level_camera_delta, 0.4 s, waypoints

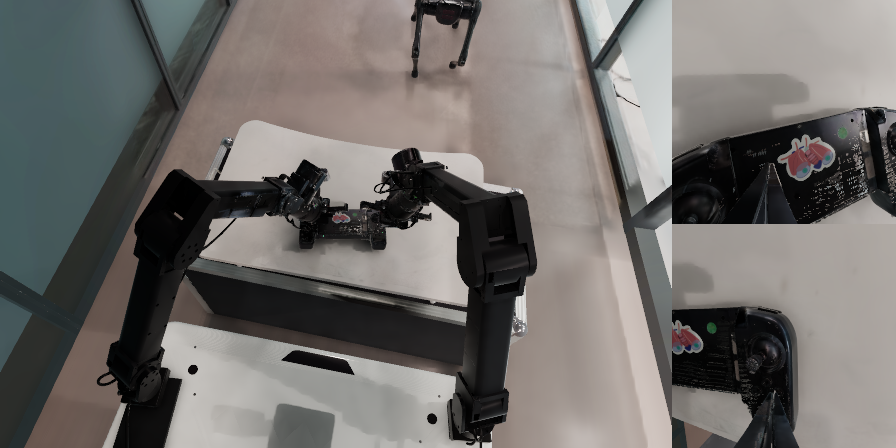R 137 843 492, -25 96 14, 96 26 -5, 0. L -4 864 525, 39 86 34, 92 -36 -16, 0. Camera 904, 2 86 50, 100 -3 0

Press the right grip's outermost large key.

R500507499498500500500 L496510493497500503500
